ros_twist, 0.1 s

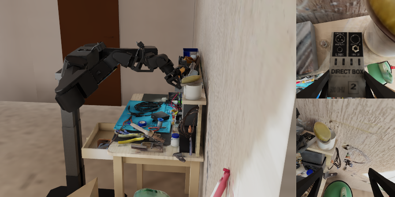R 421 -329 488, 93 1 -36, 11 -95 27, 79. L 562 -136 352, 61 -12 -78, -18 -98 0, 53. Camera 567 -1828 892, -10 93 -34, 99 11 0

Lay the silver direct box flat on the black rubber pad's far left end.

right_twist: {linear: {x: 0.000, y: 0.000, z: 0.000}, angular: {x: 0.00, y: 0.00, z: 0.00}}
right_gripper: {position: 0.080}
left_twist: {linear: {x: -0.150, y: 0.022, z: 0.010}, angular: {x: 0.01, y: 0.04, z: -0.04}}
left_gripper: {position: 0.011}
